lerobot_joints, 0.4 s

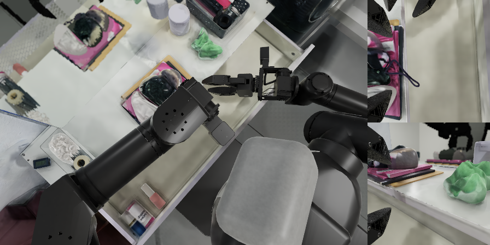R joints 52 -39 -24 -140 -130 19 -14, 346 -206 11, 77 54 -35, -28 -20 -94, 78. L joints 73 165 81 -114 -1 6 -81, 341 -83 67, 18 -2 -98, 8 100 -1, 92. Camera 227 43 792, 11 -13 -99, -75 -66 0
{"right_j1.pos": 52.0, "right_j2.pos": -39.1, "right_j3.pos": -24.2, "right_j4.pos": -139.7, "right_j5.pos": -129.6, "right_j6.pos": 18.7, "right_j7.pos": -13.7, "right_grip.pos": 85, "left_j1.pos": 73.1, "left_j2.pos": 164.9, "left_j3.pos": 80.8, "left_j4.pos": -114.3, "left_j5.pos": -1.5, "left_j6.pos": 6.4, "left_j7.pos": -81.0, "left_grip.pos": 100}

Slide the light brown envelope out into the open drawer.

{"right_j1.pos": 48.0, "right_j2.pos": -40.4, "right_j3.pos": -20.5, "right_j4.pos": -136.5, "right_j5.pos": -128.7, "right_j6.pos": 18.0, "right_j7.pos": -12.6, "right_grip.pos": 75, "left_j1.pos": 73.1, "left_j2.pos": 164.9, "left_j3.pos": 80.8, "left_j4.pos": -114.3, "left_j5.pos": -1.5, "left_j6.pos": 6.4, "left_j7.pos": -81.0, "left_grip.pos": 100}
